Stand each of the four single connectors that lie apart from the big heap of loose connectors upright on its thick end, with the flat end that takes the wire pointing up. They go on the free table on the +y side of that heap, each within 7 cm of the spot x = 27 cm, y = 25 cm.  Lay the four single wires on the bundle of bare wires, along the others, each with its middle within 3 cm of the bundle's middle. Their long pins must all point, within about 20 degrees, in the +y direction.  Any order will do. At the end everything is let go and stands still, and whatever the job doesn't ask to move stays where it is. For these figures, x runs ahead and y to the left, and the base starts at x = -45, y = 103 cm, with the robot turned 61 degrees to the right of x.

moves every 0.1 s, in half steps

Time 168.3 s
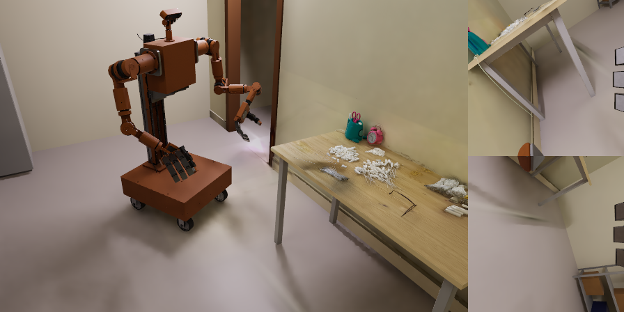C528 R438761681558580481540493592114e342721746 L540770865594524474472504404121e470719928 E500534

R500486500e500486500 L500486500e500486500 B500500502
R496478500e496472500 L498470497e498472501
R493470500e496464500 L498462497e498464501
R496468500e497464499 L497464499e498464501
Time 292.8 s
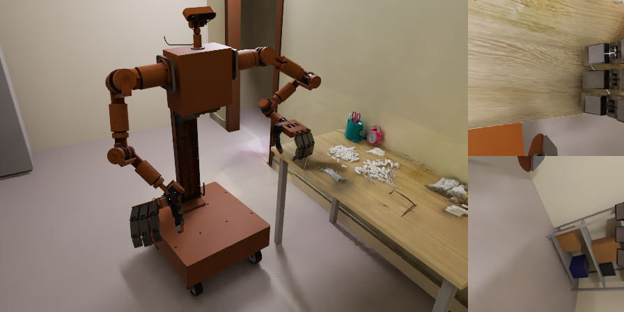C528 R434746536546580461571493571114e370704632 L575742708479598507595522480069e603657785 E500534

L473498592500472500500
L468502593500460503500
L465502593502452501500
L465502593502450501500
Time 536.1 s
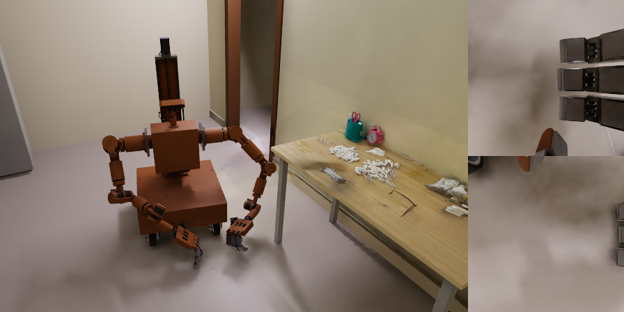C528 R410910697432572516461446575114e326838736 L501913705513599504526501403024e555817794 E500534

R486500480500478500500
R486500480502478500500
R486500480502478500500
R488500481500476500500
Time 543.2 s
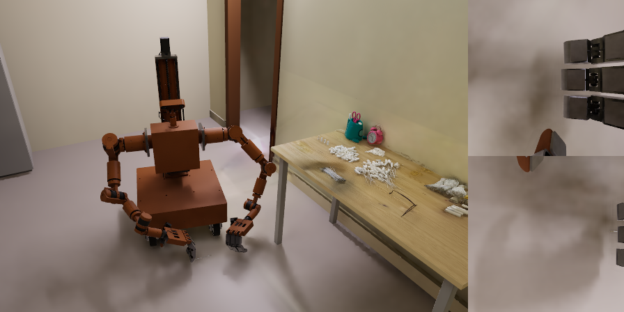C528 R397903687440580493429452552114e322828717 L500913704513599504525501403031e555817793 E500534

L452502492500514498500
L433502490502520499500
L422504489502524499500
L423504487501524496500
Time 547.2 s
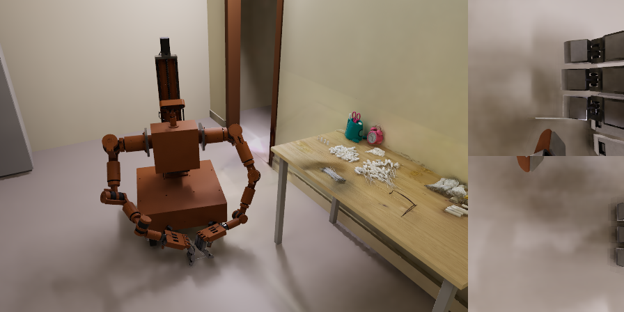C528 R396914692440580501435451558114e319834725 L457915699518598501481505402032e533819768 E500534

R498506500
R498504500
R499504498
R499504498
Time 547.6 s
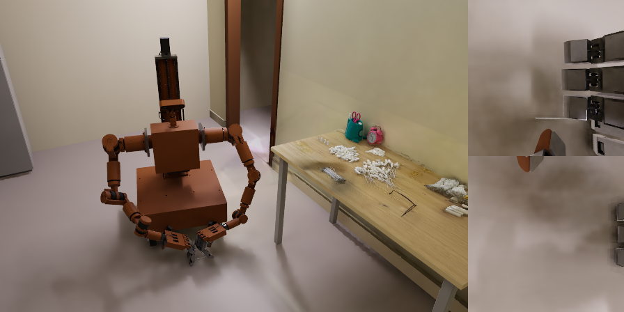C528 R396914692440580501435451558114e319834725 L457915699518598501481505402032e533819768 E500534

R496504499
R496502499
hold
R499502498
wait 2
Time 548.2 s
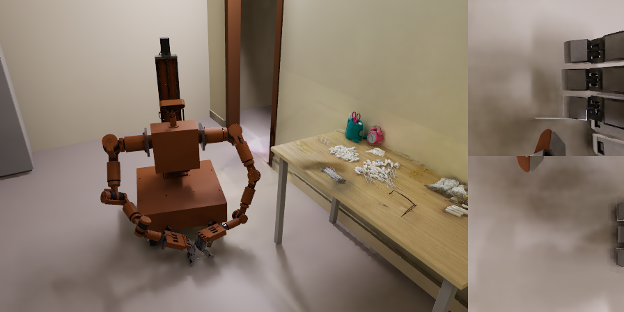C528 R396914692441580500435451558114e319834725 L457915699518598501481505402032e533819768 E500534

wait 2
R500498500
R500496500
R500496500
R502494500
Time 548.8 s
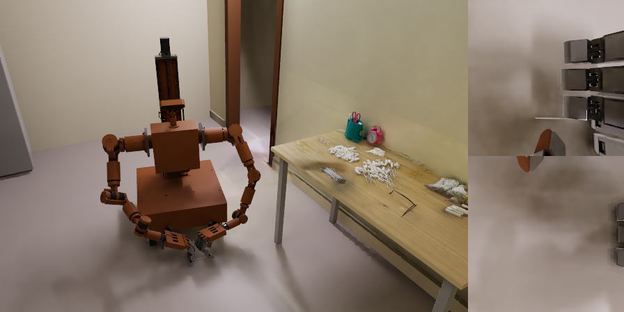C528 R396914692440580500435451558114e319834725 L457915699518598501481505402032e533819768 E500534

R503496503
R507498504
R507500504
R508502502
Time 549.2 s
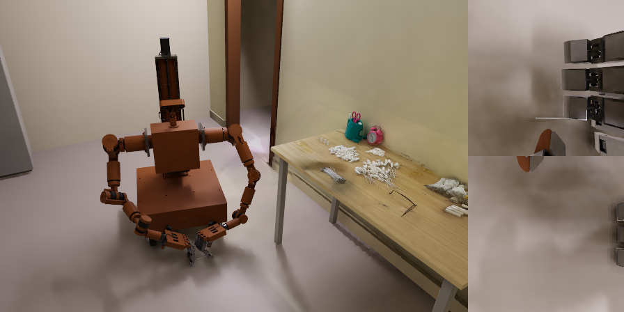C528 R397913692440580500435452559114e319834725 L457915699518598501481505402032e533819768 E500534

R506502501
R502502500
R500504500
R500504500
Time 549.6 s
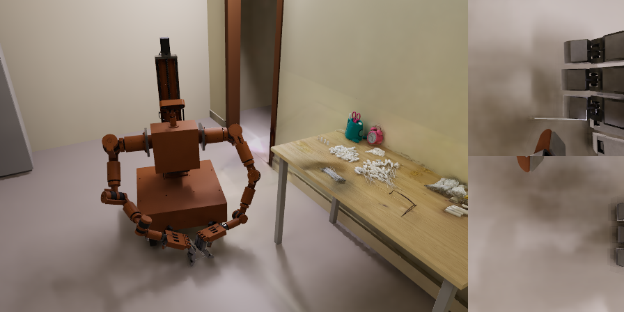C528 R397914692440580500435451558114e320834725 L457915699518598501481505402032e533819768 E500534

R500504500
hold
R498502500
R498502500
R498502500
R498502500
R498502500
R498502500
hold
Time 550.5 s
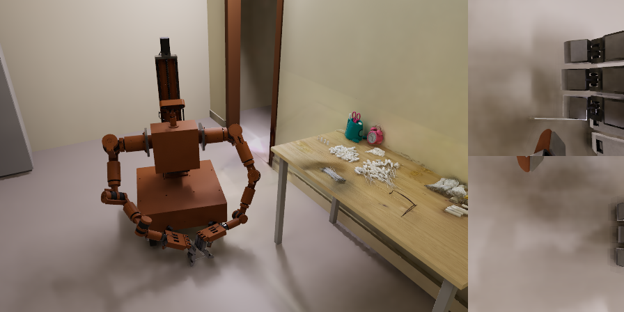C528 R397914692441580500435452558114e320834725 L457915699518598501481505402032e533819768 E500534

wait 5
R500502500
R500504500
R498502500
R498502500
R498502500
R498500500
hold
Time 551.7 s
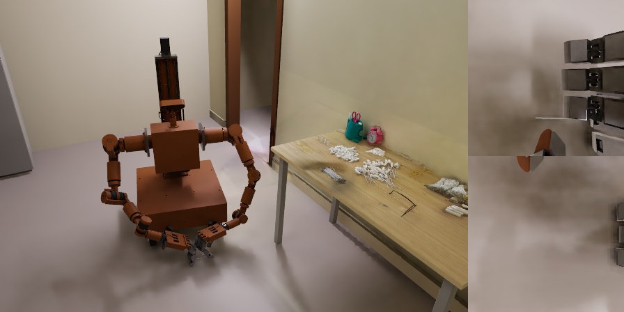C528 R397914692441580500435452558114e320833725 L457915699518598501481505402032e533819768 E500534

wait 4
R500498500
R500496500
R500496500
R498498500
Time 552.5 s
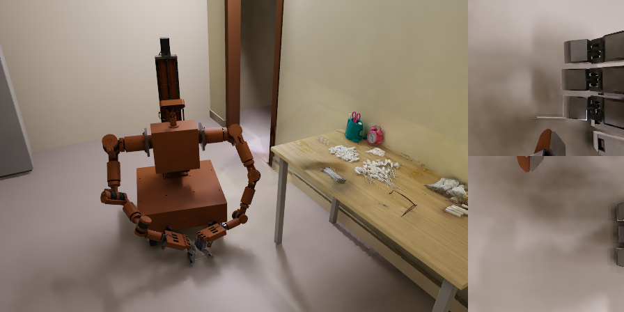C528 R397914691440580500435452559114e319833724 L457915699518598501481505402032e533819768 E500534

R498502500
hold
R500502500
hold
R500502500
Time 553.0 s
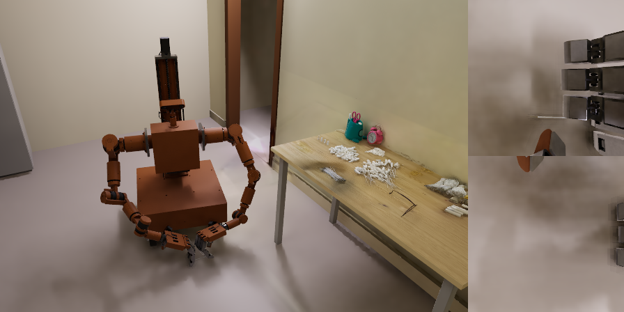C528 R397914691441580500435452559114e319833724 L457915699518598501481505402032e533819768 E500534

R498504500
hold
R498500500
R498500500
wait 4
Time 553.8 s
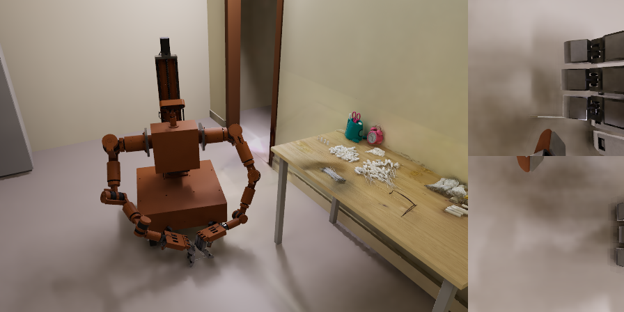C528 R396914691441580500435452559114e319833724 L457915699518598501481505402032e533819768 E500534

R500498500500500500482
R500496500500500500482
R499494498500500500505
R500492500
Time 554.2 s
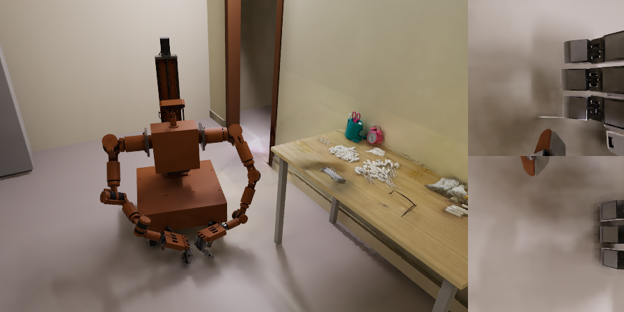C528 R396914690440580500435452559097e319834724 L457915699518598501481505402032e533819768 E500534

R503486503
R505482503
R506482501
R506486501
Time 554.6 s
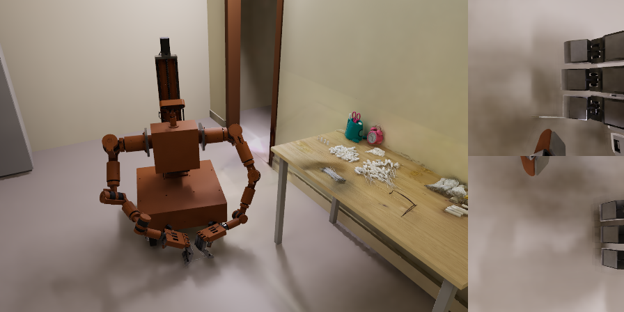C528 R397910691440580500435452559097e318834724 L457915699518598501481505402032e533819768 E500534

R504492501
hold
hold
hold
R500500500500500500518
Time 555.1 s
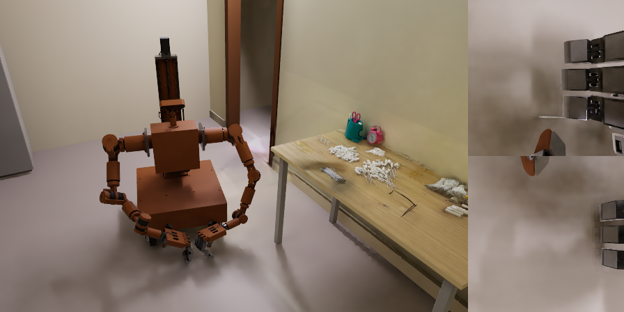C528 R397910691440580499435452559103e318834725 L457915699518598501481505402032e533819768 E500534

R500500500500500500518
R500500500500500500506
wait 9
R500504500
R500508500
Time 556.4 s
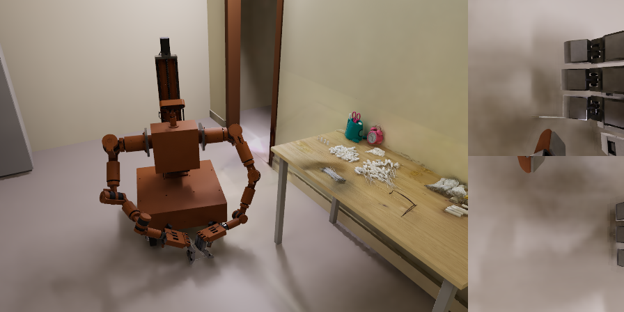C528 R397910691440580500435452559114e318834725 L457915699518598501481505402032e533819768 E500534

R500510500
R498510500
R498510500
R500508500
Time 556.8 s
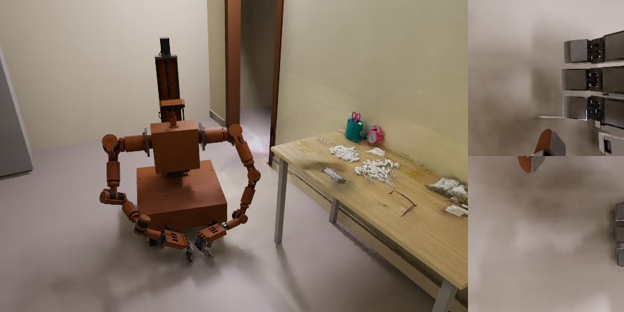C528 R395912691440580500435451559114e318834725 L457915699518598501481505402032e533819768 E500534

R500506500
hold
hold
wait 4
R500504500
